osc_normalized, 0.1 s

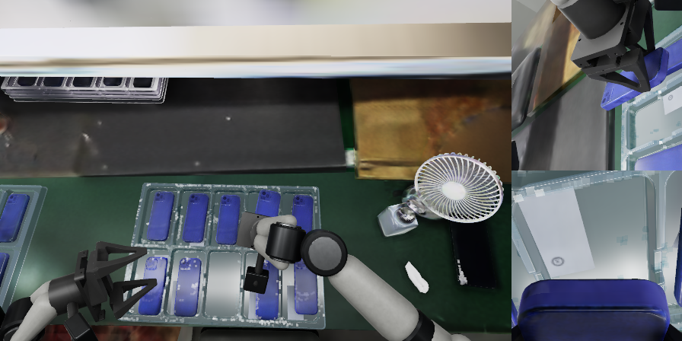R 447 -18 104, 27 5 -96, 17 98 10, 51. L 350 182 238, 36 -91 -21, -61 -6 -79, 71. Camera 305 -25 772, 39 4 -92, 2 -100 -3

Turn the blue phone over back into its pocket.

[0.014, 0.009, -0.104, -0.072, -0.011, 0.030, 0.10, 0.001, -0.004, 0.004, 0.000, 0.000, 0.000, -0.59]
